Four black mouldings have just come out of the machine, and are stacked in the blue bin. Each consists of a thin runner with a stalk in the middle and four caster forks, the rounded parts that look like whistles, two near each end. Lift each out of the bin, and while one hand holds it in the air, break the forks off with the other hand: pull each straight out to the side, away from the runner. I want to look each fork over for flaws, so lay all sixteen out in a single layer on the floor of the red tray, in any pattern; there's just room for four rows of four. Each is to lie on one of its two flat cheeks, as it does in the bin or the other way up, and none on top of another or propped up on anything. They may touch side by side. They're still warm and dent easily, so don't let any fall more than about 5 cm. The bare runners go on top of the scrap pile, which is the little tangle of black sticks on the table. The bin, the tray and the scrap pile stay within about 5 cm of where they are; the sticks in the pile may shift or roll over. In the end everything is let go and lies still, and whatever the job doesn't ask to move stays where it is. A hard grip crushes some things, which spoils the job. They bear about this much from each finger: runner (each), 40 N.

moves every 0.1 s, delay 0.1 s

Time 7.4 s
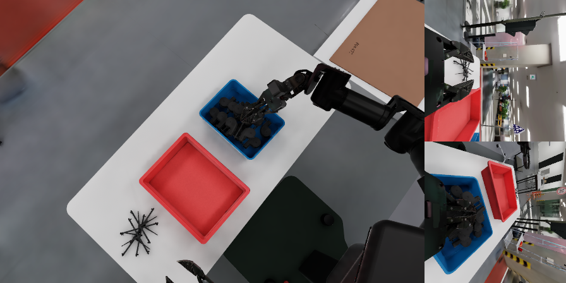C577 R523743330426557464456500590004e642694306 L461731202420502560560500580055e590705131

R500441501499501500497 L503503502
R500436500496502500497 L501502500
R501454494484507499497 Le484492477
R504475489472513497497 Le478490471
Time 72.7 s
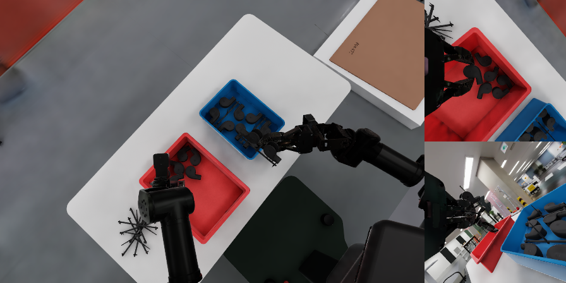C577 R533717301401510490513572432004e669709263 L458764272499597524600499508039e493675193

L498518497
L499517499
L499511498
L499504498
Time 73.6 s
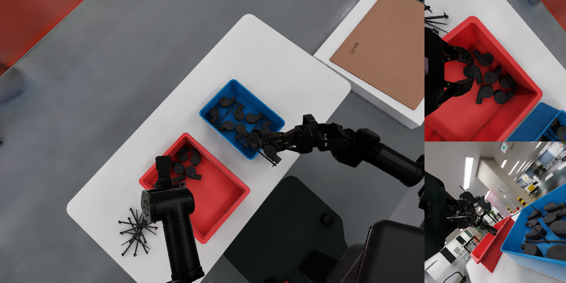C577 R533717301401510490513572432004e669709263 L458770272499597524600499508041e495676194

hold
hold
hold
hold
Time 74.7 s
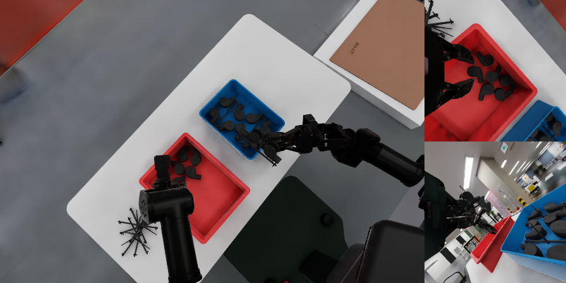C577 R533717301401510490513572432004e669709263 L458761271499597523600499509046e492673193

L505450509
L514441513505501498500
L523438512509501496500
L538447509516502492500
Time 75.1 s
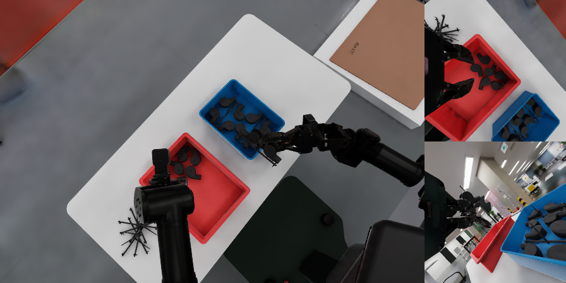C577 R533717301401510490513572432004e669709263 L463740274502596527600496508046e490669188

L553457508523503489500e495526452
L560467502525503486500e502536445
L558467502526503486500
L559468501526503486500
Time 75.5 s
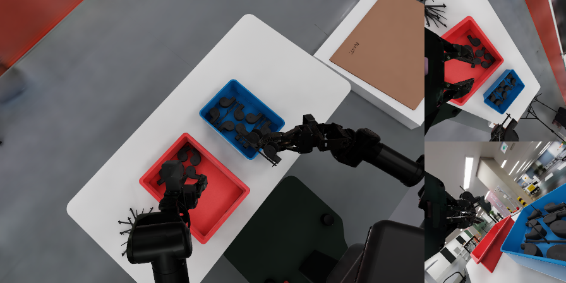C577 R533717301401510490513572432004e669709263 L487724277520579558597476499046e490679170

L560469500525503486500
L560470499524503486500e522525448
L561471499525503486500e526523450
L560473497524503487500
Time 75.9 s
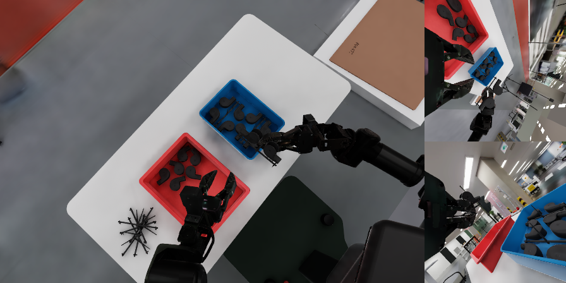C577 R533717301401510490513572432004e669709263 L511709279536546581590461482046e499692151

L563473497523504486500
L553480505518503489500
L546487512513502491500
L532494516507502495500
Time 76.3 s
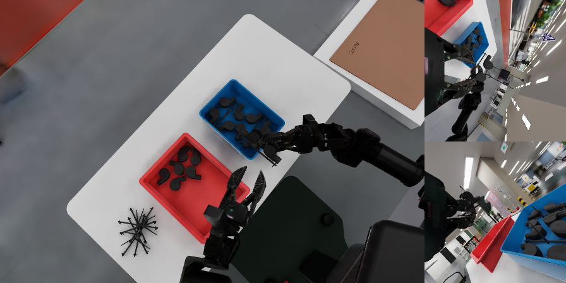C577 R533717301401510490513572432004e669709263 L533700281544517588583455467046e510701143

L520500517503502498500
L507500512
L503499504
hold
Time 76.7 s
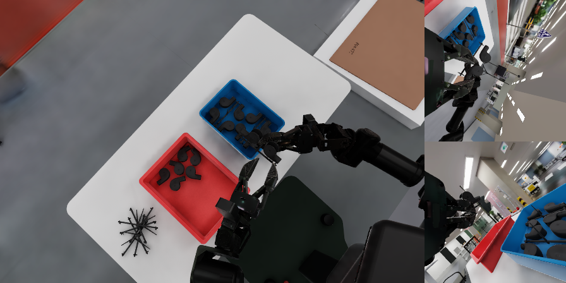C577 R533717301401510490513572432004e669709263 L538700286546514588582455465046e514706147

hold
L504501509500499499506
L507502518499499499506
L510503518499501499505
L509502516
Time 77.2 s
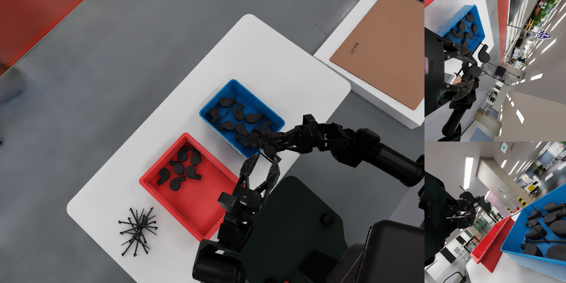C577 R533717301401510490513572432004e669709263 L540701291545514588582454466051e515707152

L508503515
L508502514
L505502508
L503501502
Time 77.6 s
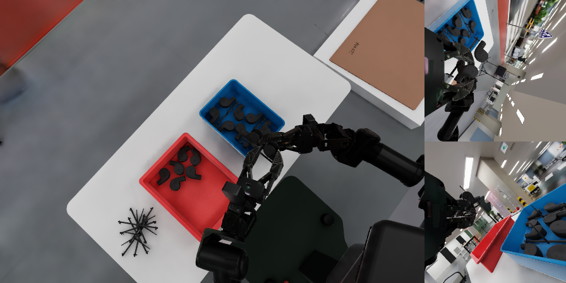C577 R533717301401510490513572432004e669709263 L543702296545514588581453465052e515708157

hold
hold
hold
L500500500500500500478
L500500500500500500478
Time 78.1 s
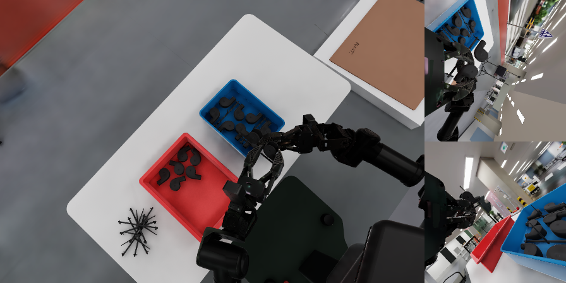C577 R533717301401510490513572432004e669709263 L543702296545514588581453465047e515709157

L500500500500500500484
L501500500500500500490
L501500500500500500490
L501500500500500500490
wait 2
L504492503
L507484507
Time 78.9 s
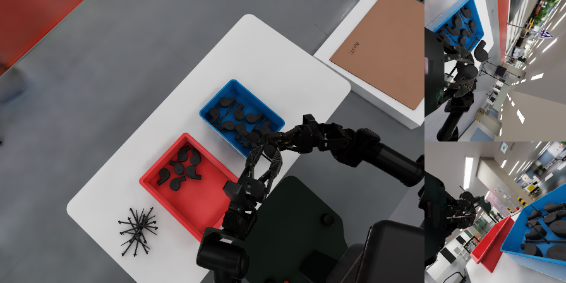C577 R533717301401510491513572432004e669709263 L543702297544515588582453467041e515709159

L506476506
L505473503
L487476491
L476477479500500501490
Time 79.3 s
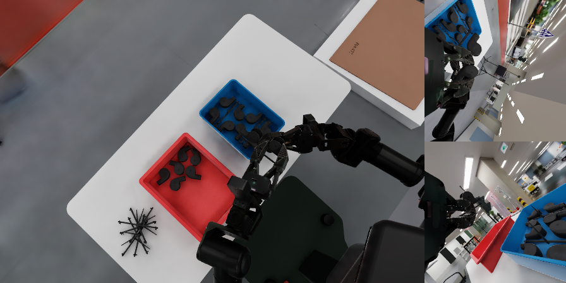C577 R533717301401509491513572432004e669709263 L545693296547514587581452465041e512706161

L456500477495502509490
L446519479490504516490
L437532483486504519490
L439536485486506519490
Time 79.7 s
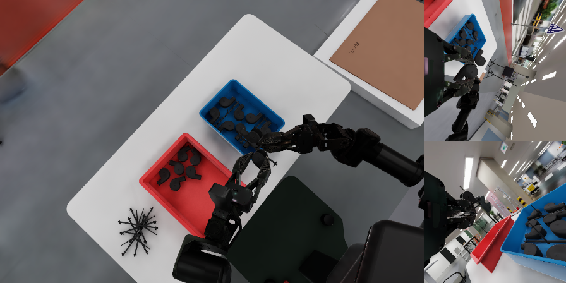C577 R533717301401509491513572432004e669709263 L526699287548534581586463465041e501696158

L440539485485507520490
L442540484484506520490
L443539485484506519490
L443541484484507519490
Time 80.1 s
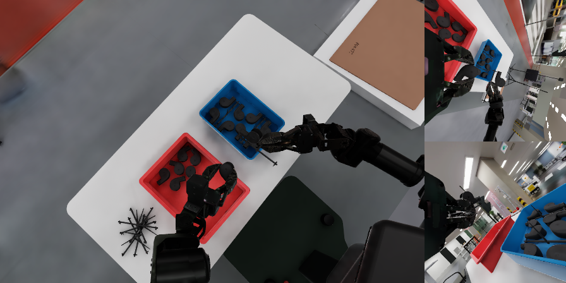C577 R533717301401509491513572432004e669709263 L503716280542563565590480462041e491681160

L442540484484507519490
L443540483484507519490
L449546485487506517490
L457553487488505515490
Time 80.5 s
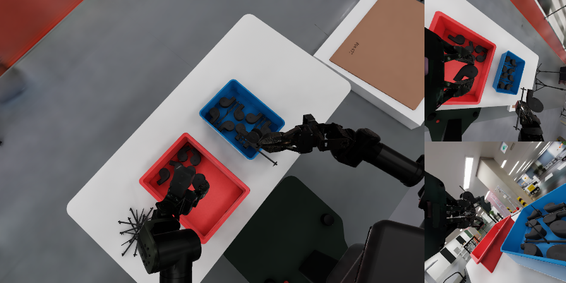C577 R533717301401509491513572432004e669709263 L480734273527585546589496455041e487673166

L475559490492503508490
L492560496497501502490e511525508
L497553496e512526505
L502542498
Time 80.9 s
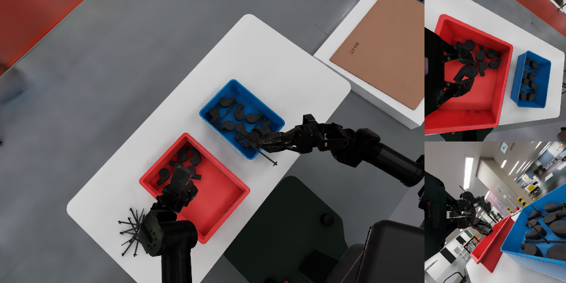C577 R533717301401509491513572432004e669709263 L475757271522590538588499452041e489677170

L498527500
L498522499
L498519499
L498518498
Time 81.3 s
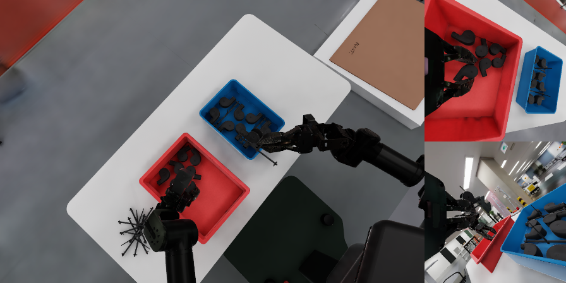C577 R533717301401509491513572432004e669709263 L474767271522589539588499453041e491682172

L499511498
L499504499
hold
L498500500
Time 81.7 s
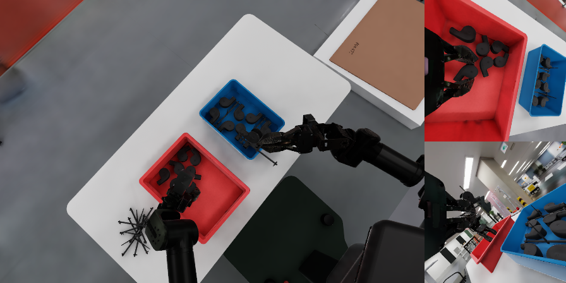C577 R533717301401509491513572432004e669709263 L475769271522590538588498453041e492683172

L497500500
L497500500
hold
hold
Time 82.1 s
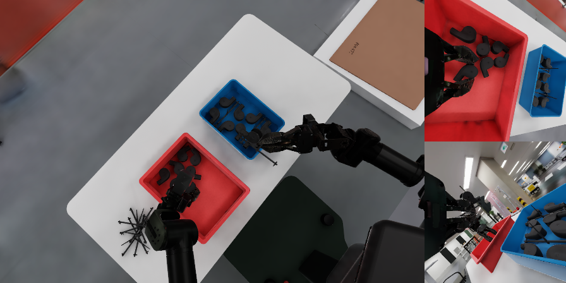C577 R533717301401509491513572432004e669709263 L474770271522590538588498453041e492683172

hold
L500499500500500500514
L500499500500500500507
hold
hold
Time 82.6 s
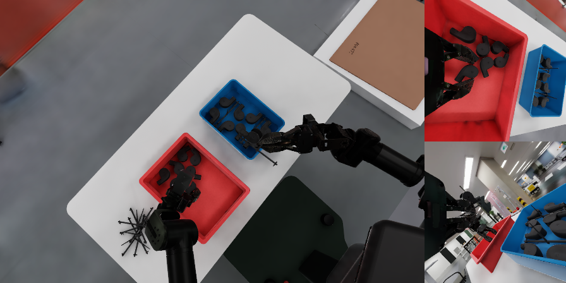C577 R533717301401509491513572432004e669709263 L474770271522590538588498453048e492683172

hold
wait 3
L500491500
L500483500
L499475502
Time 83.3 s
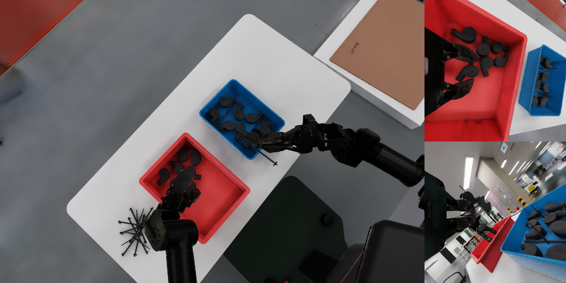C577 R533717301401509491513572432004e669709263 L474766271522590538588498453048e491682172

L500473501
L500463501
L500454501
L504443506504501500500
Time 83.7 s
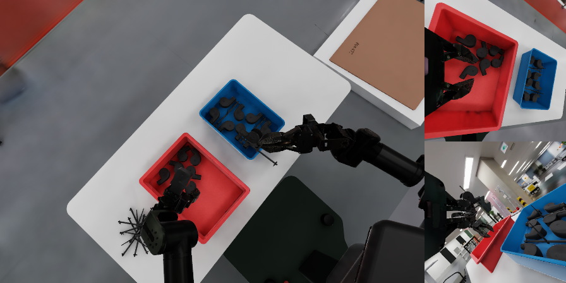C577 R533717301401509491513572432004e669709263 L474752270523590538588498453048e488677169

L510437508506503499500
L524442514512507495500
L536448519518509492500e502507483
L543456519520510491500e506515482
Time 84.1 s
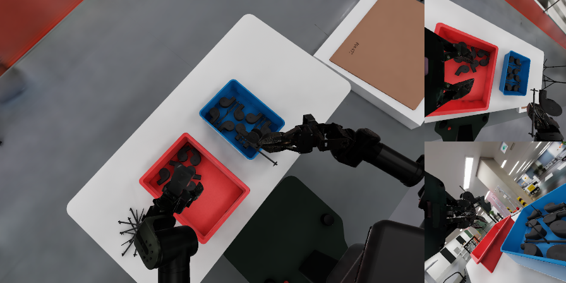C577 R533717301401509491513572432004e669709263 L483728276532581550584501446048e487673164

L547458520521511490500
L546459520520510490500
L545459519520510490500
L546459519520511490500
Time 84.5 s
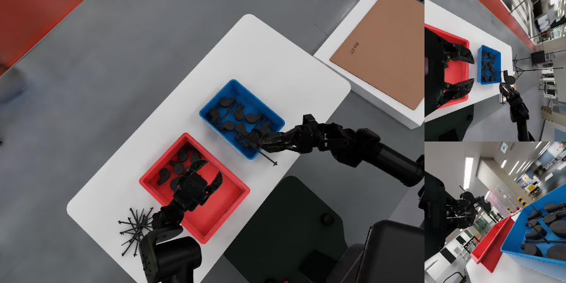C577 R533717301401509491513572432004e669709263 L503710285551557565575508434048e489679161

L545460520520510490500
L541473522516508492500
L536486522511506494500e513522519
L526498519505503497500
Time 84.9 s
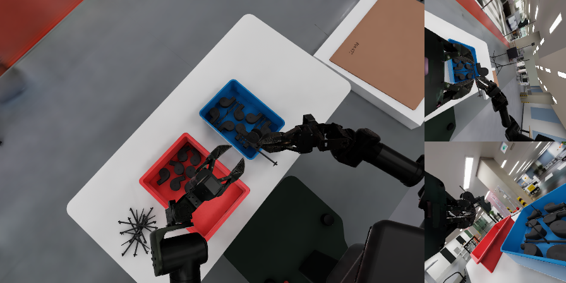C577 R533717301401509491513572432004e669709263 L520697294564535568567517428048e493685164

L518504516
L509505509
L504503502
hold
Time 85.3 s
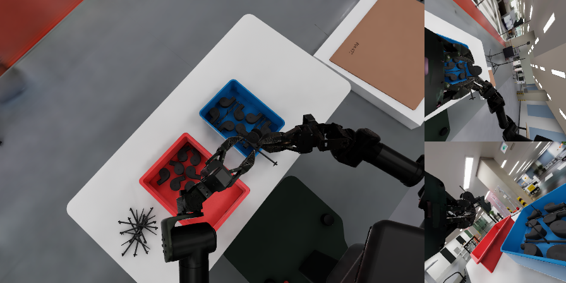C577 R533717301401509491513572432004e669709263 L524698297565534568567517428048e495689169

hold
L506505507499498498500
L511508514498496497500
L516509514498498497500
L516508512
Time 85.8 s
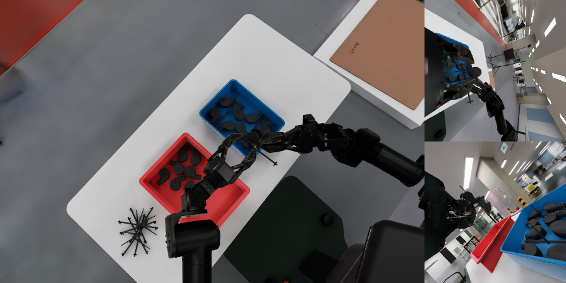C577 R533717301401509491513572432004e669709263 L527700302563533570570514430048e496690171

L513508511
L512508511
L507505506
L502503502
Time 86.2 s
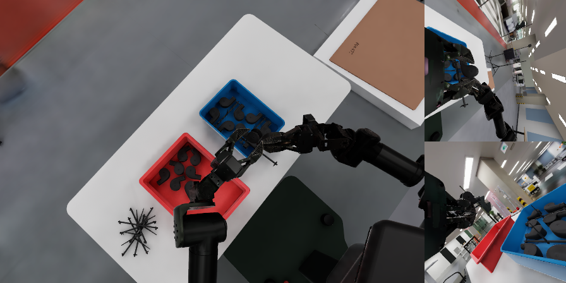C577 R533717301401509491513572432004e669709263 L532702306564533570570513430048e498692175

hold
hold
hold
hold
L501500500500500500480
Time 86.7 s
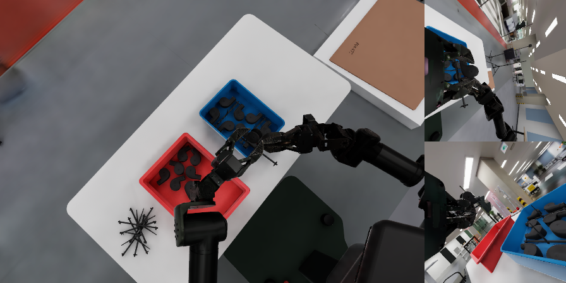C577 R533717301401509491513572432004e669709263 L531702306563533570570513430048e498692175

L501500500500500500480
L501500500500500500485
L501500500500500500490
L501500500500500500490
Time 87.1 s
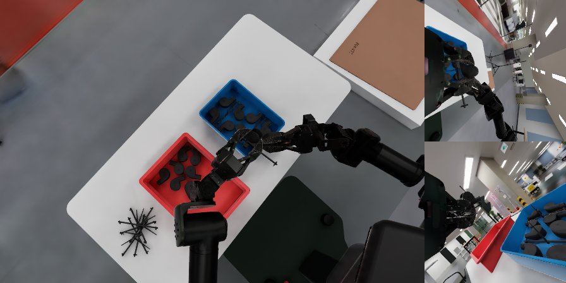C577 R533717301401510491513572432004e669709263 L531702306563533570570513430038e498691176

L501500500500500500490
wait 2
L503493504
L506485507
L506478507
L505475506
L490477494
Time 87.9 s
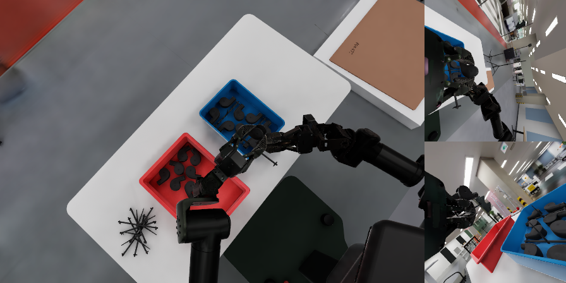C577 R533717301401509490513572432004e669709263 L534696308564533570570513430038e497689177

L482476483
L465493474495498505490
L457509469489497508490
L451523469485496511490
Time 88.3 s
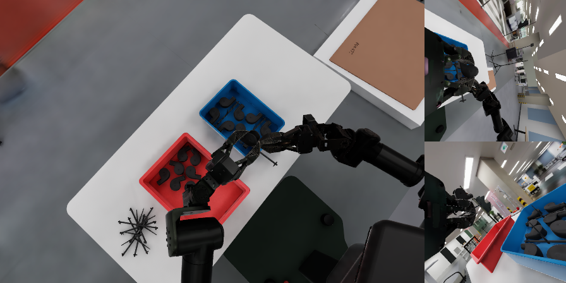C577 R533717301401509490513572432004e669709263 L523694298561542567570511430038e492684172

L452532471483496513490
L452537471481495513490
L451537471481495513490
L451536471482495513490e494485499
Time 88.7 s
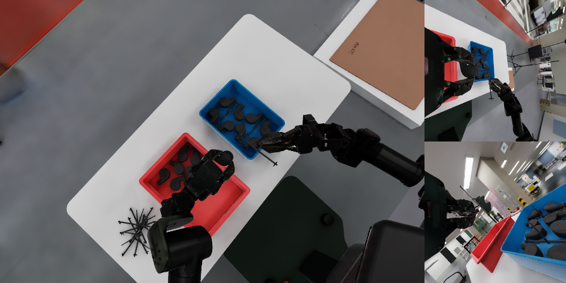C577 R533717301401509490513572432004e669709263 L503709286547569555573506432038e487675168

L451537470481495513490e495487502
L453537470481495512490
L452537470481495512490
L452539469481496512490
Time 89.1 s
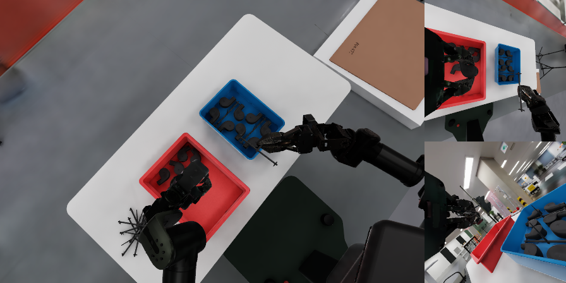C577 R533717301401509490513572432004e669709263 L484725273529589536577501436038e486670170

L453539469482496512490
L461546473486496510490
L469553477490497507490
L481556482494499502490
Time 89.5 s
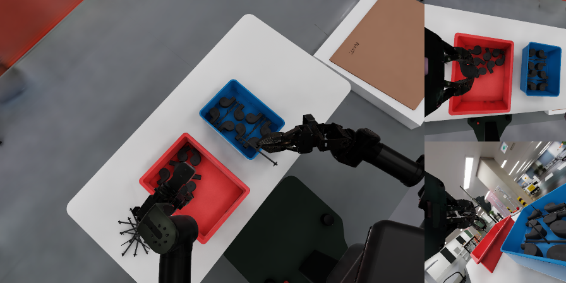C577 R533717301401509490513572432004e669709263 L467743263513597518579501439038e486669173

L489555485
L494544490
L497535494
L499524498e507515503
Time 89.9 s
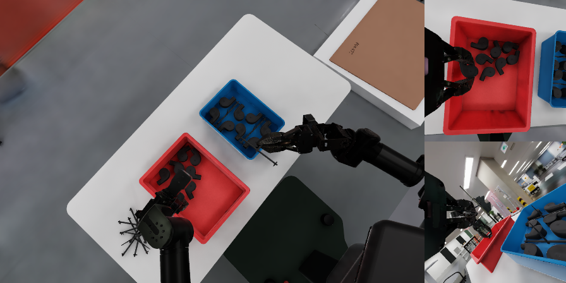C577 R533717301401509490513572432004e669709263 L464761259513598516579499439038e488675174

L499520497e506514502
L501517499
L499517500
L499510500
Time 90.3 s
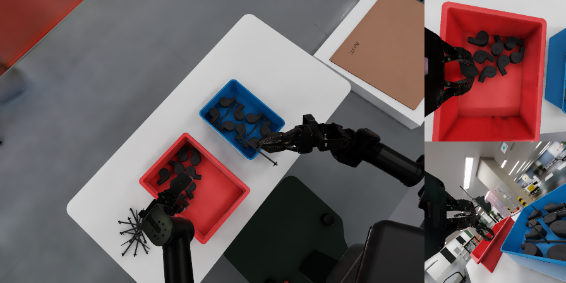C577 R533717301401509490513572432004e669709263 L464769259514598516579499439038e490679175

L499503499
L498500499
L498500499
L498500499
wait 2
L499500500500499500514
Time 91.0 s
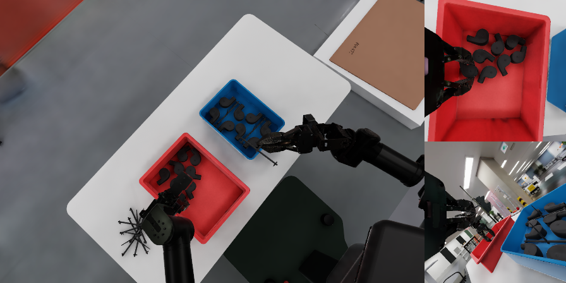C577 R533717301401509490513572432004e669709263 L464770259514598516579499439038e490680175

L499500499500499500507
hold
hold
hold
